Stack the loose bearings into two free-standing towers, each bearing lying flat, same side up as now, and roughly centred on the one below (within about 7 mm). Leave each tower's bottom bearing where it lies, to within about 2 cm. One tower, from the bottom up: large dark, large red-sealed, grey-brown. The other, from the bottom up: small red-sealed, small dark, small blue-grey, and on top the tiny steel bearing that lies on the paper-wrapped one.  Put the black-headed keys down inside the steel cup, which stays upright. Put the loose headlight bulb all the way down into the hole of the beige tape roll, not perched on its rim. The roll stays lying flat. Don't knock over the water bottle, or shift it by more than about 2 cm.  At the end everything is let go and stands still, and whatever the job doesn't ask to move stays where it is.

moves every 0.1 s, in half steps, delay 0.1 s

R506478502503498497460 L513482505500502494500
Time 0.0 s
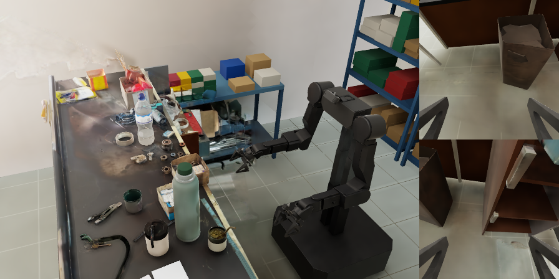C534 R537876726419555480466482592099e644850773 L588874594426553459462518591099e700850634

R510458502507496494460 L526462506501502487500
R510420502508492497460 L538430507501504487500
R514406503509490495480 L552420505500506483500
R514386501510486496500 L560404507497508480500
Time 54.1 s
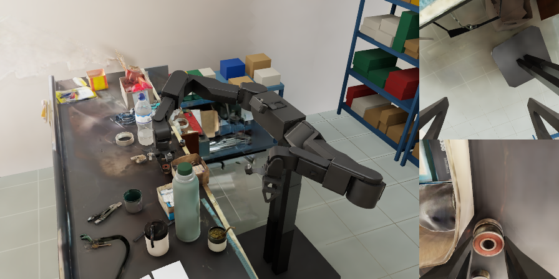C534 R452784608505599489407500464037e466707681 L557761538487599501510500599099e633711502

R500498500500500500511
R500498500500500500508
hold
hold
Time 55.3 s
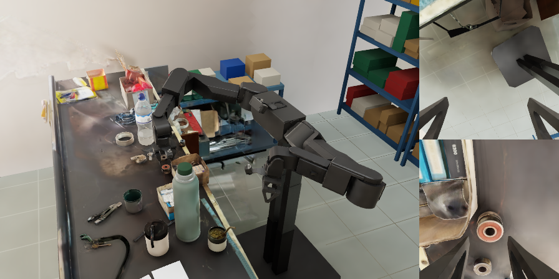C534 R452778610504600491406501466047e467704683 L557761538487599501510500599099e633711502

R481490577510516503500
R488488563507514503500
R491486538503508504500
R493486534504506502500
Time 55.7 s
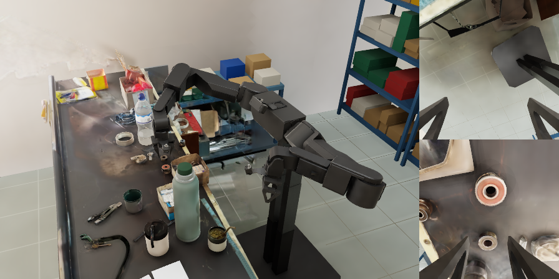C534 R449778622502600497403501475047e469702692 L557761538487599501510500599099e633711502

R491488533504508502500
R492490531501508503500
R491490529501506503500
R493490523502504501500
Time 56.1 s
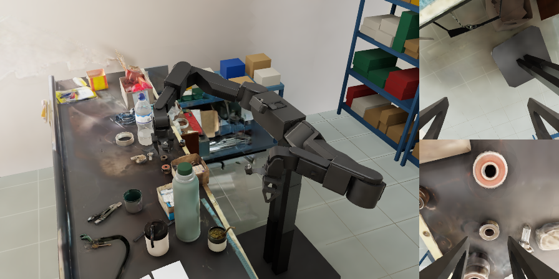C534 R448778627501600499402501479047e470702696 L557761538487599501510500599099e633711502

R493488519501504503500
R494494513
R496500509
R497506507
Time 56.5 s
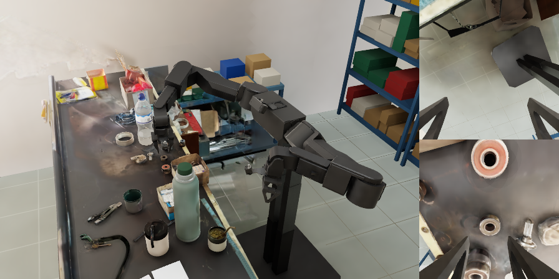C534 R447778629500600500402500480047e470702697 L557761538487599501510500599099e633711502

R497504505
R498502508
R498502508
R499502506
R498502508
R498502508
R499502506
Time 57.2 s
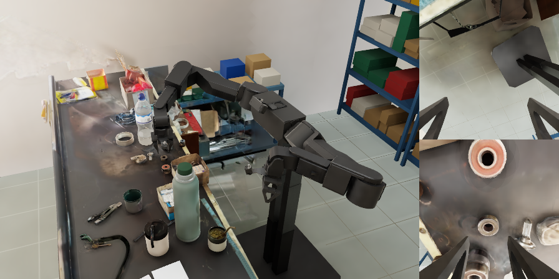C534 R447778629500600500402500480047e470702697 L557761538487599501510500599099e633711502

hold
hold
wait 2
R499512502
R498524504
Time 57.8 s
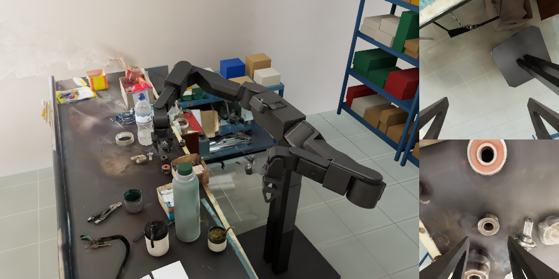C534 R447779630499600500402499480047e470702698 L557761538487599501510500599099e633711502

R502528505
R501518503
R500510500
R500510500
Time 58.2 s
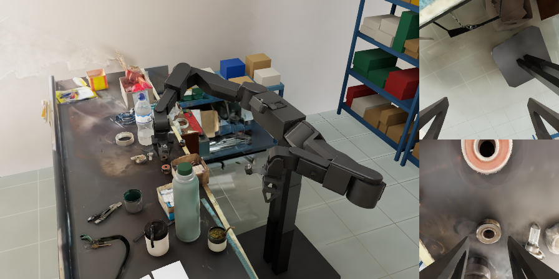C534 R447784631500600500402500481047e469704697 L557761538487599501510500599099e633711502

R500514500e495518502
R500514500e495520502
R500512496
R495502496
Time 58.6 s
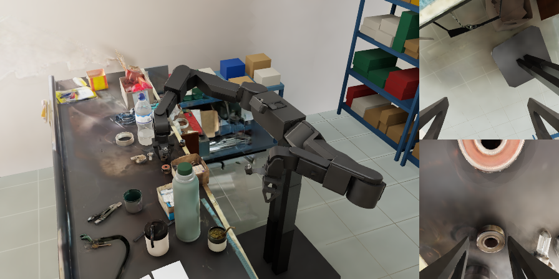C534 R447788631501600501402501480047e469707698 L557761538487599501510500599099e633711502

R496494494
R496492494
R496492494
R496492494
R496492494
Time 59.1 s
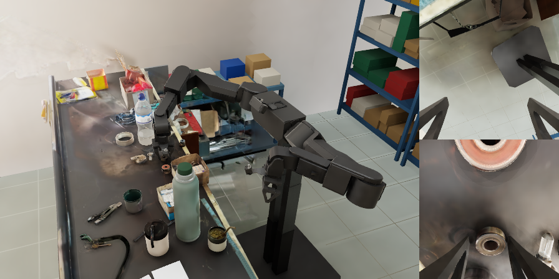C534 R447789631500600501402500480047e468708697 L557761538487599501510500599099e633711502

R497494496
R499496497
R498496499
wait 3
R498498499500502500475
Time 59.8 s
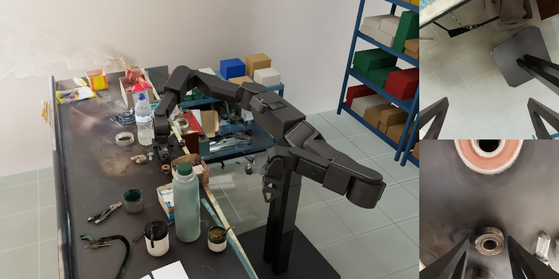C534 R447788631500600500402500480047e468708698 L557761538487599501510500599099e633711502

R500498500500500500475
R500498500500500500487
R500498500500500500489
R500498500500500500489
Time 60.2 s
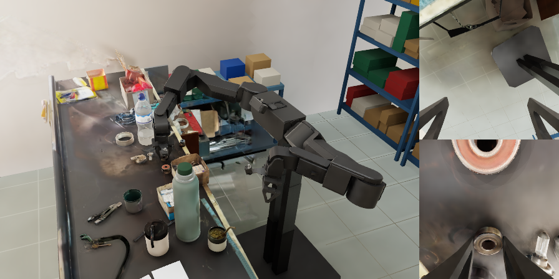C534 R447788631500600500402500481034e469708698 L557761538487599501510500599099e633711502

R500498500500500500489
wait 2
R500488500
R500478500
R501454494500498500490
R499432488499496502490
R497428465497484505490
R503438448498474504490
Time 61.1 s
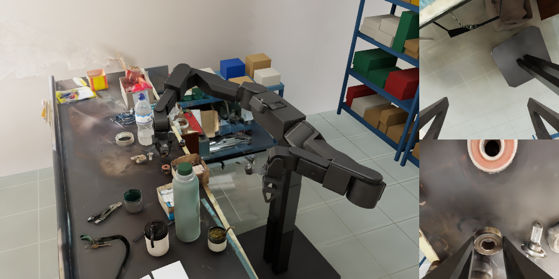C534 R448781630501600501402501478034e469705697 L557761538487599501510500599099e633711502

R510462432499470502490
R506476432498470504490
R501486456498480504490
R499492464499486502490e500482458
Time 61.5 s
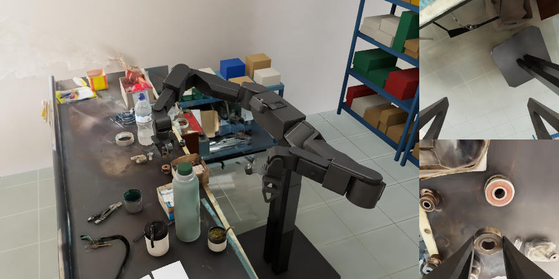C534 R450775619501600501409501459034e468702688 L557761538487599501510500599099e633711502

R505496467500484500490e500482458
R502494468503484504490
R500490471500486504490
R496492485501492503490
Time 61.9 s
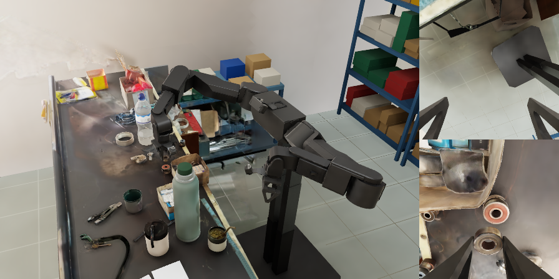C534 R451776613501600500414501450034e468701681 L557761538487599501510500599099e633711502

R498494486501494503490
R501494483499492502490
R502494481499490502490
R501494479499492502490
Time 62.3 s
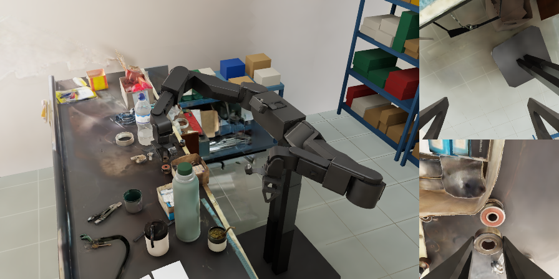C534 R451775611501600500416501446034e468700679 L557761538487599501510500599099e633711502

R503498479500492500490
R503500484500492500490
R502502492
hold
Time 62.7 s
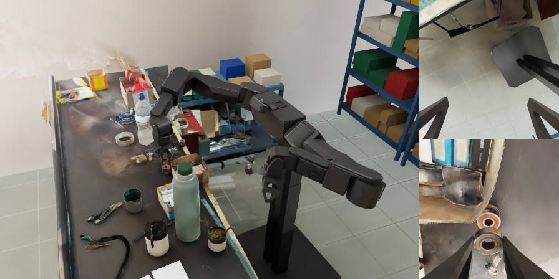C534 R451775608500600500419500442034e467701676 L557761538487599501510500599099e633711502

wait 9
R500508500
R501518498
R503522499
R503514499
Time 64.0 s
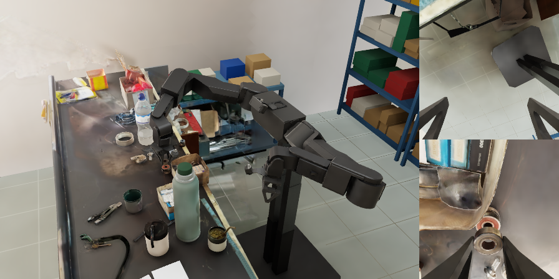C534 R451777608500600500419500441034e467702675 L557761538487599501510500599099e633711502

R503510499
R501510498
R502514501
R502514501
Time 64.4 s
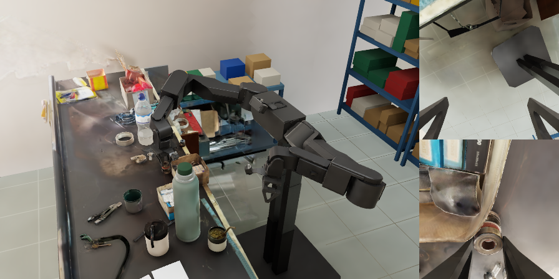C534 R451780608500600500419500441034e466704675 L557761538487599501510500599099e633711502

R503508499
hold
hold
hold
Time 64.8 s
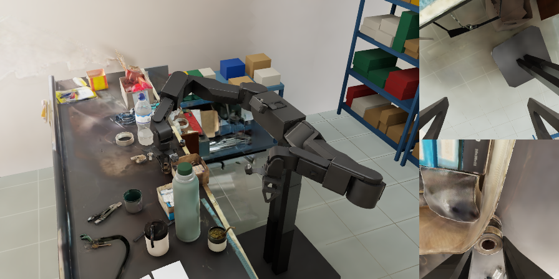C534 R451782608500600500419500441034e466705675 L557761538487599501510500599099e633711502

hold
R502498501500500500514
R502498501500500500511
R500498500500500500508
hold
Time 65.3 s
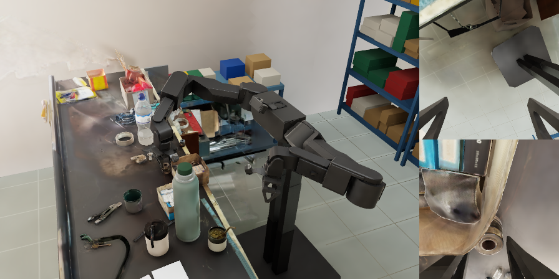C534 R452782608500600500419500441044e466705675 L557761538487599501510500599099e633711502

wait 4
R499474502
R500450500
R471450510499490502500
R442462523500478504500
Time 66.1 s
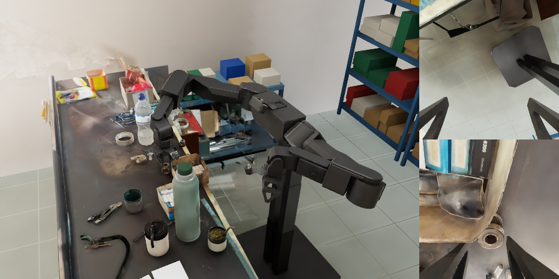C534 R453779607502600500419501441044e466704675 L557761538487599501510500599099e633711502

R419484530500480504500
R422492529497480501500
R437498521497486496500
R437496521497484496500
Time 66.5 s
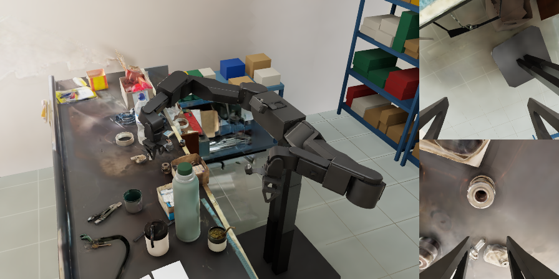C534 R440774615499600501435501424044e466704675 L557761538487599501510500599099e633711502

R430494522497478501500
R445480514496484498500
R440468520498474504500e524432465
R450478521500470500500e523434460
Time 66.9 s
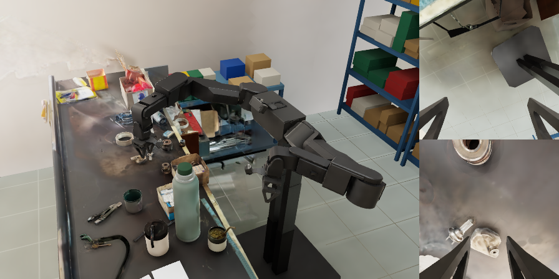C534 R427775618501600497446498416044e467703671 L557761538487599501510500599099e633711502

R457488539512476503500
R471496528507488503500
R472496522504494502500
R467490518501490503500
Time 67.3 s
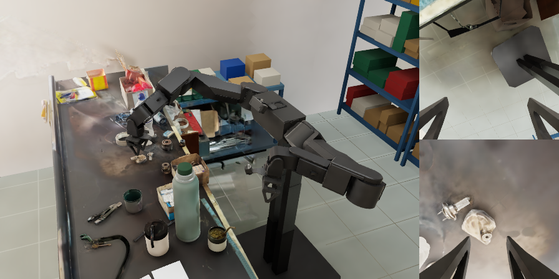C534 R421774622501600499460500409044e469696665 L557761538487599501510500599099e633711502

R465488521502494505500e496508509
R472488518503496504500e492514516
R486500507495498497500
R486512515498498499500
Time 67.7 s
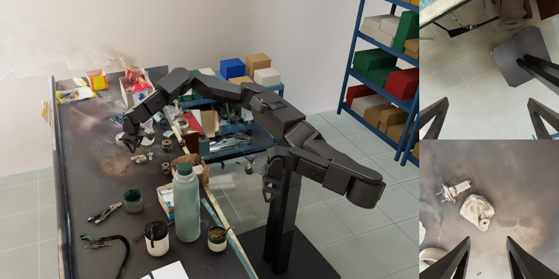C534 R415772623499600500468500405044e469697665 L557761538487599501510500599099e633711502

R489510515
R490512515
R494518513e490526517
R496516513e490526517
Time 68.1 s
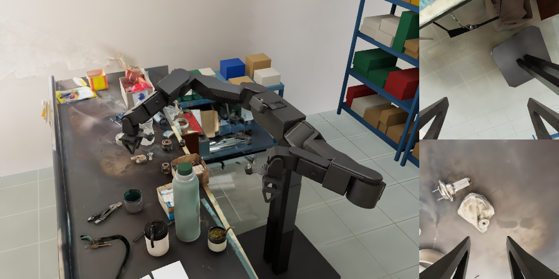C534 R414773624499600500469500405044e468699666 L557761538487599501510500599099e633711502

R505512504495504496500
R499502506
R500498504
R499500506
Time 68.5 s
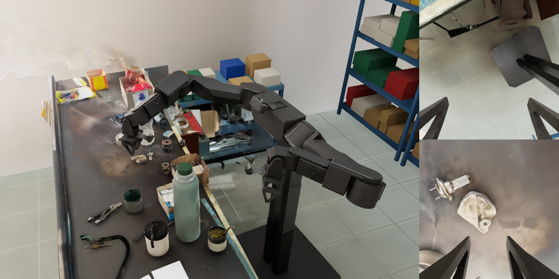C534 R413775625499600500469499405044e467701667 L557761538487599501510500599099e633711502

R499500506
R499500506
R500500504
hold
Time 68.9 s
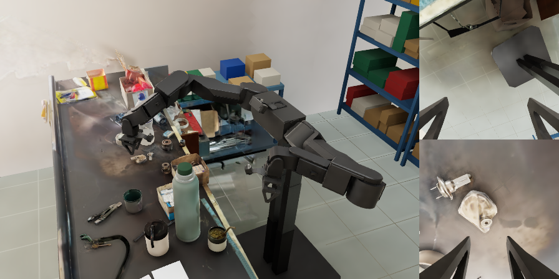C534 R413775625499600499468499405044e467702668 L557761538487599501510500599099e633711502

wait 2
R501514503501500498487
R503526504501500498487
R503534504501500498494
R503522504
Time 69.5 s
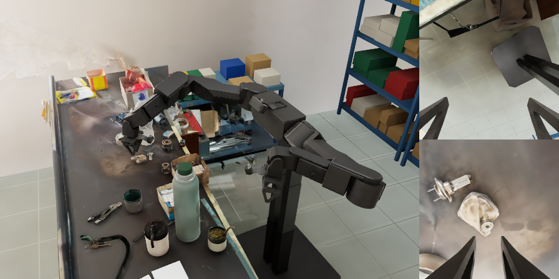C534 R414778626500600500468500405030e467703668 L557761538487599501510500599099e633711502

R502514501
R501512498
R501516498
R502518501
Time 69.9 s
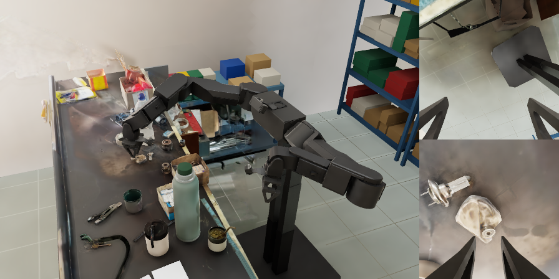C534 R414781626500600500468500405030e466705669 L557761538487599501510500599099e633711502

R500516500e495518506
R500514500e495516506
R500510500
hold
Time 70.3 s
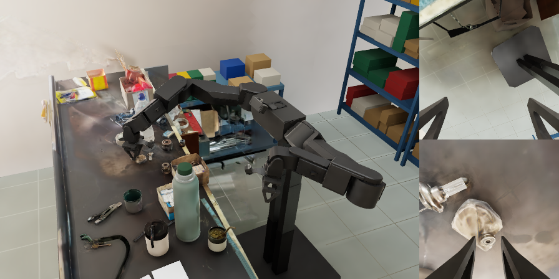C534 R414784626500600500468500405030e465708669 L557761538487599501510500599099e633711502

hold
hold
R499500502502500501478
R499500502502500501478
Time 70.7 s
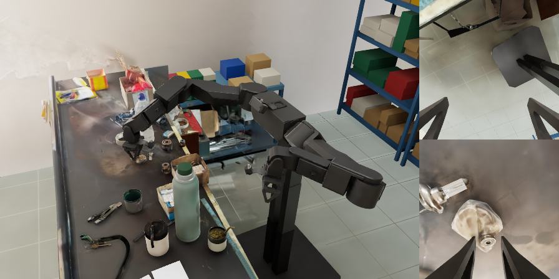C534 R414784626500600500468500405025e465708669 L557761538487599501510500599099e633711502

R500500500500500500488
R500500500500500500492
R500500500500500500492
R500500500500500500492
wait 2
R500490500
R500478500
R505454503499502502490
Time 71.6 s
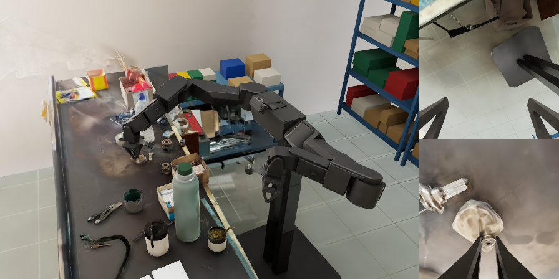C534 R414784626501600500468500405017e465708670 L557761538487599501510500599099e633711502

R510434507501504503490
R528434520498512504490
R549452532498520504490
R541476520496510500490
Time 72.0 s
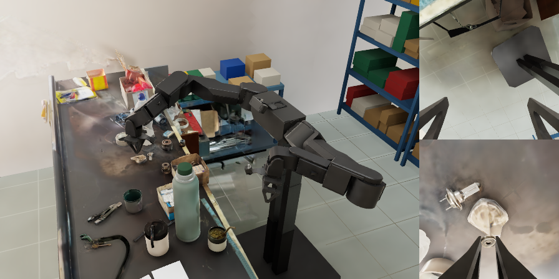C534 R418777630499600502460501408017e466704674 L557761538487599501510500599099e633711502

R547488514495508497490
R560496522498516499490e507494554
R568496526495516497490e516472559
R542476551505520509490
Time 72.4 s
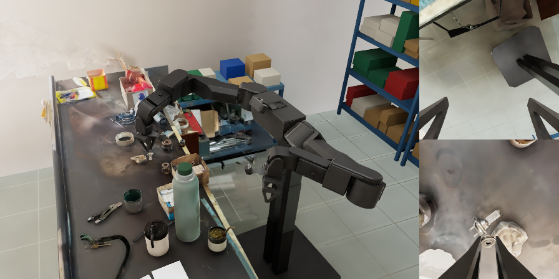C534 R430777632504600498452500412017e466707685 L557761538487599501510500599099e633711502

R540468550499524506490
R541484553505522504490
R554490555507518503490
R563490548505518503490
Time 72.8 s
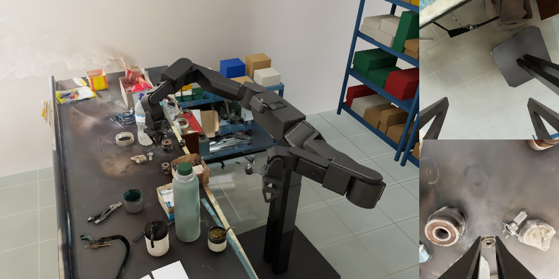C534 R440776641501600498435499424017e472696696 L557761538487599501510500599099e633711502

R564492551504518500490
R565492549503516499490e528494571
R566492543500516500490e526510579
R560494533496514500490
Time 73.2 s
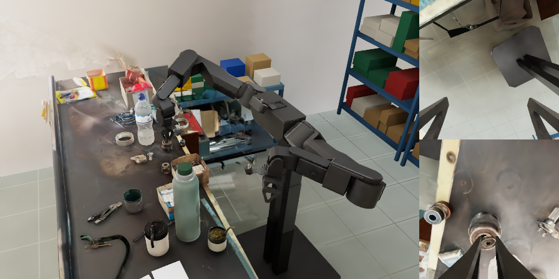C534 R452775650500600501424500435017e478691705 L557761538487599501510500599099e633711502

R555490524498510499490
R542486518499508502490e521512550
R533488518500508500490e515528552
R530496512495508497490
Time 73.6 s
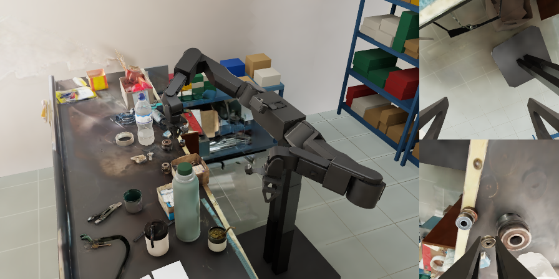C534 R460775655499600502418501443017e482693716 L557761538487599501510500599099e633711502

R520496505
R519492502497500501490
R515490505499504502490e507526528
R517490506e509534533
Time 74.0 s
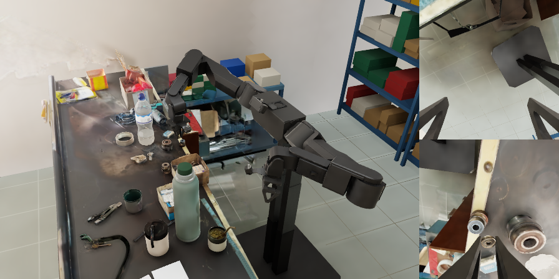C534 R464775657500600502416501446017e483697721 L557761538487599501510500599099e633711502

R519496502495504497490
R516494503
R512490503497502501490
R506490501e507510514
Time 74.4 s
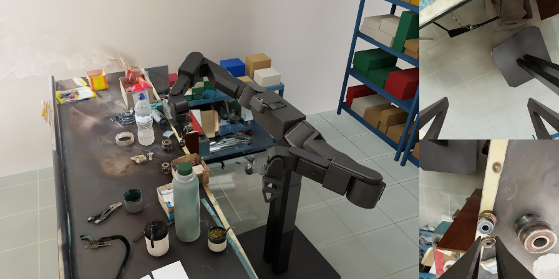C534 R467776659501600501414502449017e484701725 L557761538487599501510500599099e633711502

R503488499e504508511
R502494496
R501494498
R501494498
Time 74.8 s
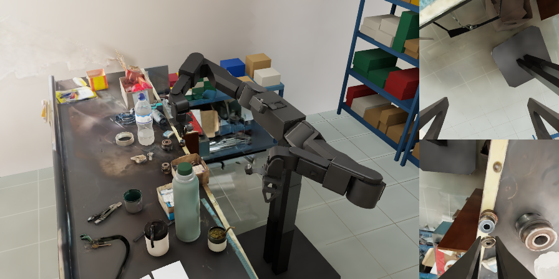C534 R467775659500600501414501449017e485703727 L557761538487599501510500599099e633711502

R501494498
R503494499
R503494499
R501494498
R498496499
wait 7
R500508500
R503516499
R506520501
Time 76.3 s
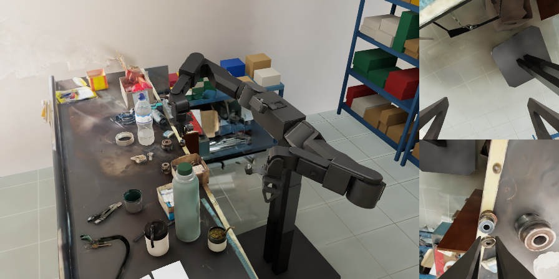C534 R467775658500600500414500449017e485703727 L557761538487599501510500599099e633711502

R510520503
R505518503
R504518502
R505520503e494520504
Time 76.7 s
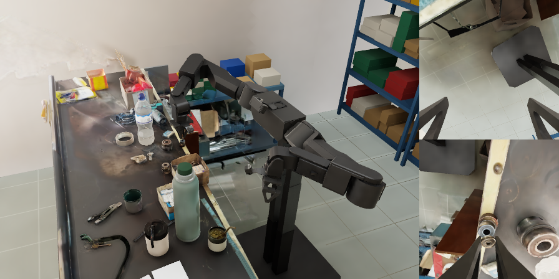C534 R468778658500600500414500449017e484704727 L557761538487599501510500599099e633711502

R504520502e494522504
R505516503
R504508502
R503504499
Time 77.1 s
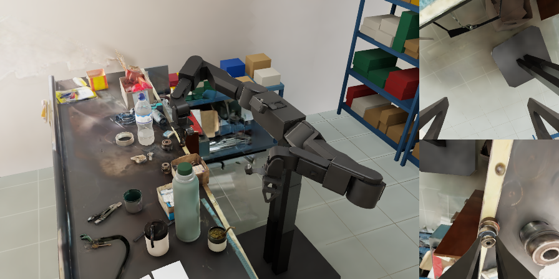C534 R468781658500600500414500449017e483707727 L557761538487599501510500599099e633711502

R502504501
R504504502
R504506502
R504504502
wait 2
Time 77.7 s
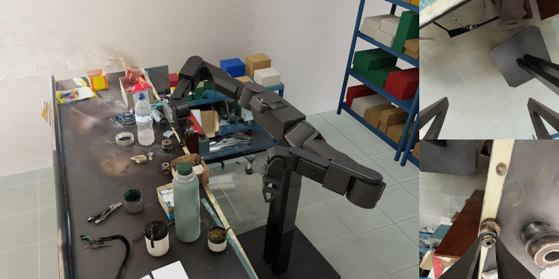C534 R468781659500600500414501449017e483707727 L557761538487599501510500599099e633711502

hold
R500500500500500500514
R500500500500500500509
R500498500500500500507
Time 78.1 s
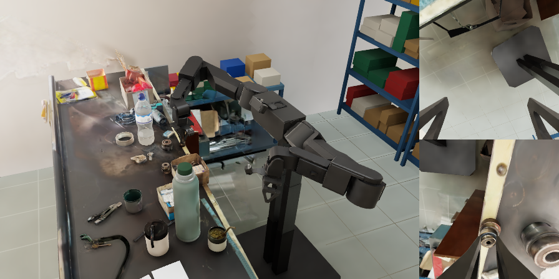C534 R468781659501600500414501449022e483707727 L557761538487599501510500599099e633711502

hold
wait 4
R500482500
R500464500
R483460485498504504500
